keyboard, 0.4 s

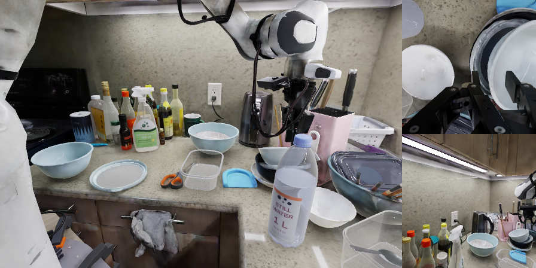R 263 230 552, -1 100 -10, -4 9 99, 36. Camera 400, 0 36 93, 100 0 0

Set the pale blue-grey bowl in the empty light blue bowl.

> d1 f16 s1
